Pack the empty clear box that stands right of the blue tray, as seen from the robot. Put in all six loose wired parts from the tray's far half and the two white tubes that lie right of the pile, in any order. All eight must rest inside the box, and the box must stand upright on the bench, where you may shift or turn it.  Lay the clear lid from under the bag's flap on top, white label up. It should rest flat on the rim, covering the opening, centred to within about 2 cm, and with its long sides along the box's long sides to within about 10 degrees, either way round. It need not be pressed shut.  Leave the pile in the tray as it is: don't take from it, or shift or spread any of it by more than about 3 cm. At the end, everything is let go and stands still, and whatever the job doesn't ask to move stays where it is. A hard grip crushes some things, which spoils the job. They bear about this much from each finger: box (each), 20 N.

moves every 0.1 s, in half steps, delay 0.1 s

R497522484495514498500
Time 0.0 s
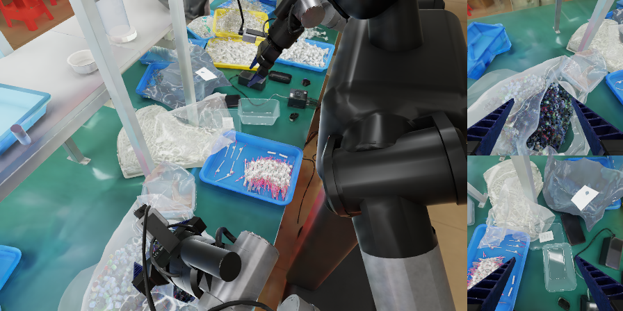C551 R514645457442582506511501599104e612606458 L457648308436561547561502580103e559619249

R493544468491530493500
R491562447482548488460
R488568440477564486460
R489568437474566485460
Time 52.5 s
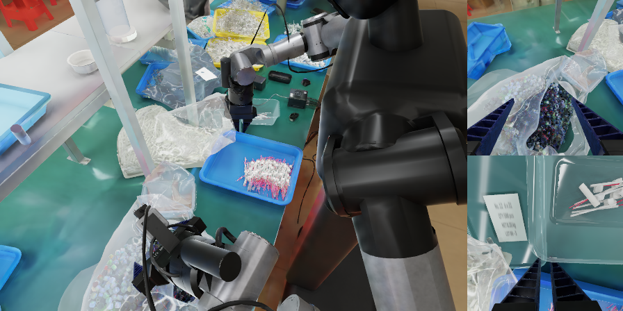C551 R509703444500600500600500502017e568609458 L457648308436561547561502580103e559619249

R501502502500500500483
R500500500500500500495
R499500498500500500495
R500500500500500500495
hold
R502494499
R500486500
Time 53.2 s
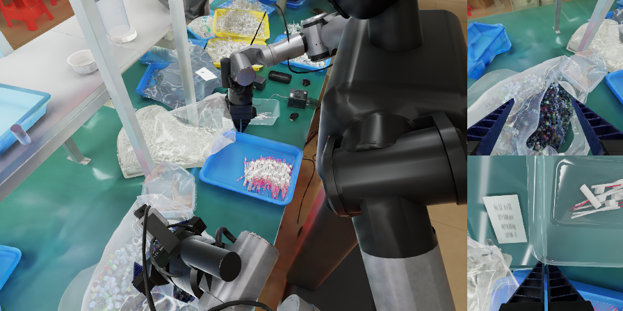C551 R509704444500600500600500502006e568609458 L457648308436561547561502580103e559619249

R499480503
R495478504
R484482513
R477488523
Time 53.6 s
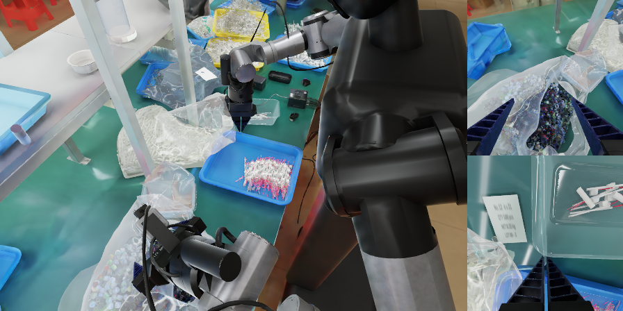C551 R508701445500600500600500502006e568608458 L457648308436561547561502580103e559619249

R474492531
R476492530
R485472517
R495456504
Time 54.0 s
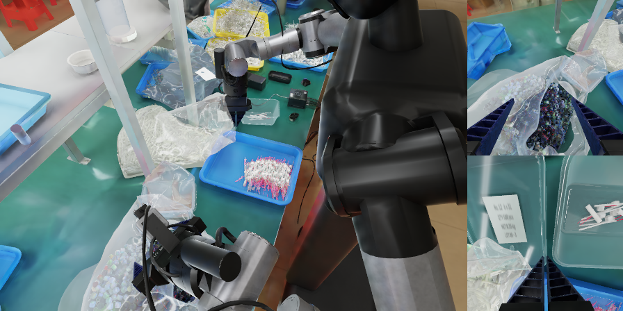C551 R504698450500600500600500502006e565606458 L457648308436561547561502580103e559619249

R498440501
R498432501
R500450504500524500495
R504472505500550500495
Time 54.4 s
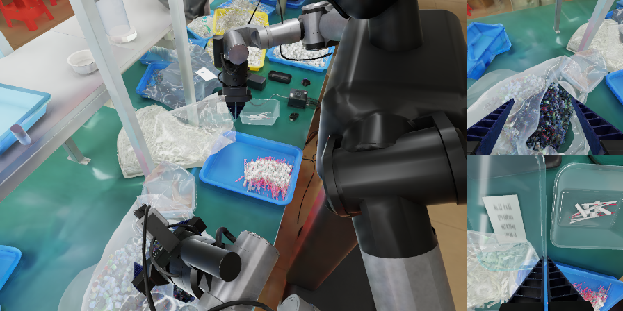C551 R504687451500600500600500498006e566602461 L457648308436561547561502580103e559619249

R513486505500558500495
R514490507500560500495
R514494507500562500495e526516500
R513496505502562499495e525520498
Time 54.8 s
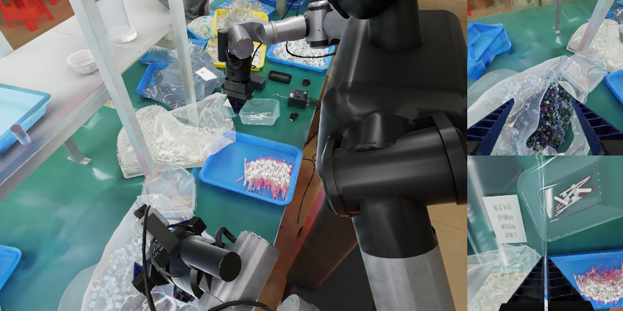C551 R506684452500600500589500455006e570601463 L457648308436561547561502580103e559619249

R511498500500560500495
R510498502500560500495
R513500505500562500495
R514500507500562500495
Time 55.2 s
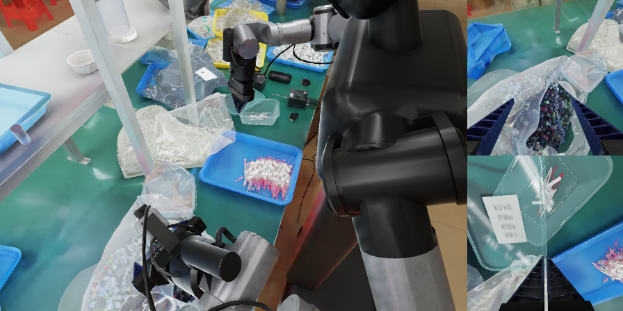C551 R508684452500600500558500419006e575604462 L457648308436561547561502580103e559619249

R514500507500560500495
R514500507500560500495
R516500506500560500495
R518502507500560500495e522522491
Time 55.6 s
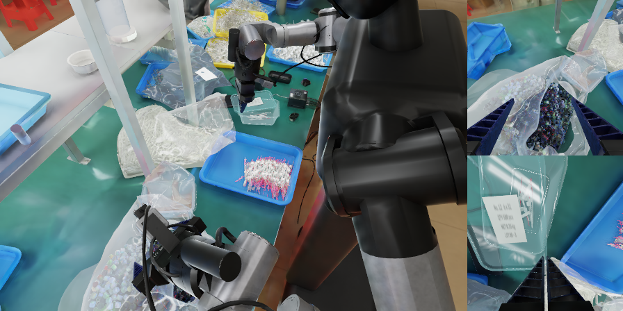C551 R510684454500600500515499401006e579606462 L457648308436561547561502580103e559619249

R510502502500532500495e514518492
R504500498500506500495
hold
hold
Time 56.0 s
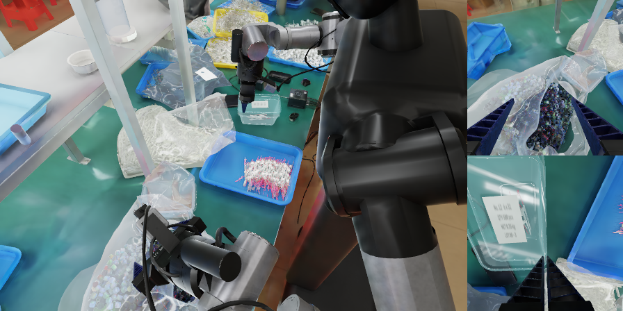C551 R512685454500600500495500400006e581609461 L457648308436561547561502580103e559619249

hold
R500512500
R502526499
R503524497
R502514499
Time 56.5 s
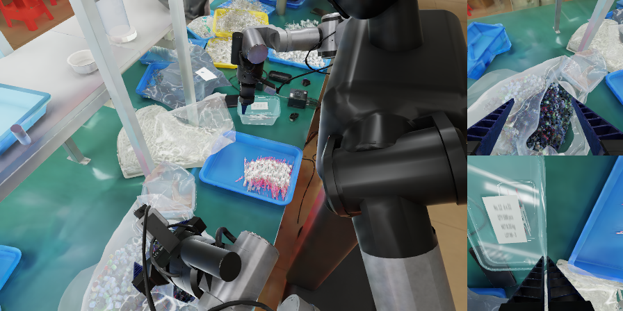C551 R512687454500600500495500400006e581610460 L457648308436561547561502580103e559619249

R500506500500500500514
R500504500500500500512
R500504500500500500508
hold
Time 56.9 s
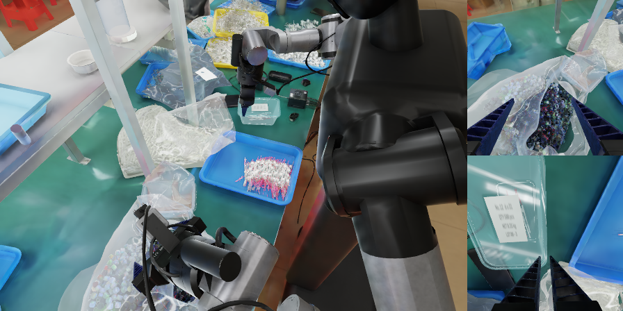C551 R512688454500600500495500400017e581610460 L457648308436561547561502580103e559619249

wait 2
R499482498
R499460498
R487434495501498502540
R480420489501498502540
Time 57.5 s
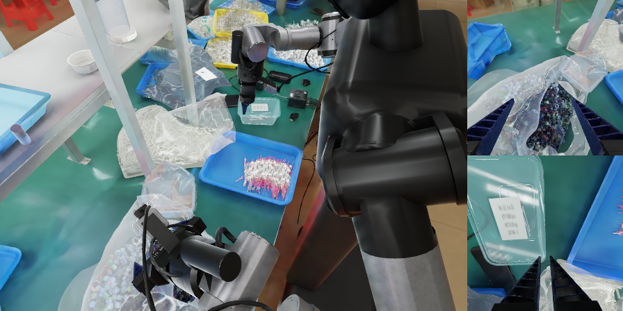C551 R513685454501600500495500400017e581609461 L457648308436561547561502580103e559619249

R480432489501500502540
R483450492501500502540
R491474495500500500540e489476511
R496488500500500500523e496480510
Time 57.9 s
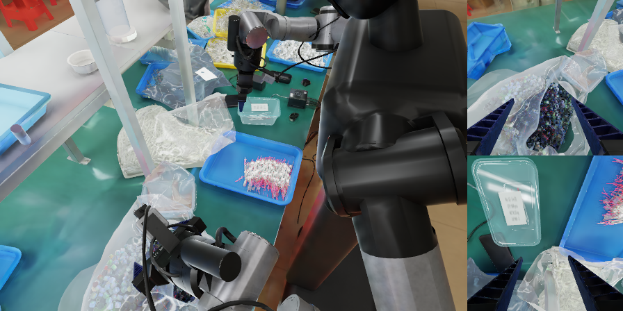C551 R509672451500600499495499400088e577605463 L457648308436561547561502580103e559619249

R501498502502500499507
hold
hold
hold
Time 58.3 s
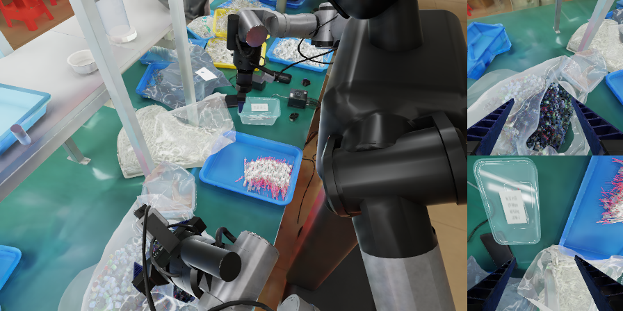C551 R509671451500600500495500400103e577603464 L457648308436561547561502580103e559619249

hold
hold
hold
hold
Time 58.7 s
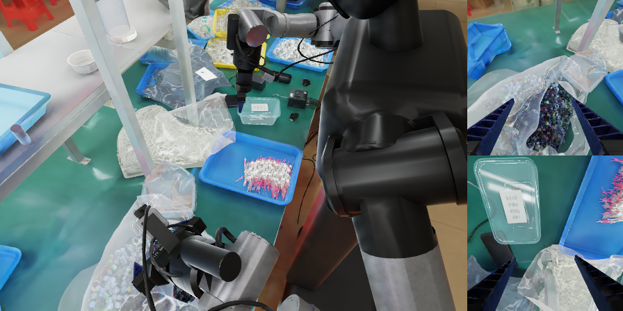C551 R509671451500600500495500400103e577603464 L457648308436561547561502580103e559619249

hold
hold
hold
hold
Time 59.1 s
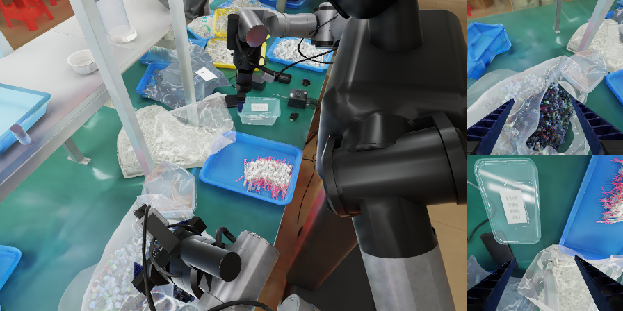C551 R509671451500600500495500400103e577603464 L457648308436561547561502580103e559619249

hold
hold
hold
hold
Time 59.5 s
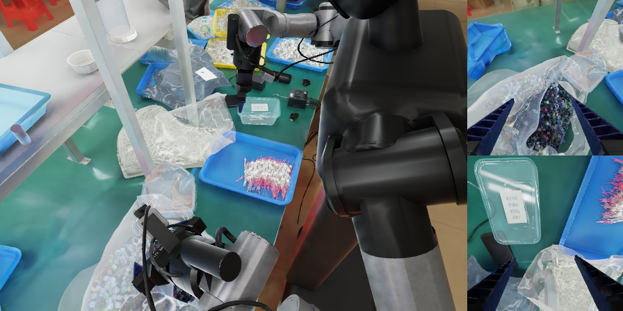C551 R509671451500600500495500400103e577603464 L457648308436561547561502580103e559619249

done
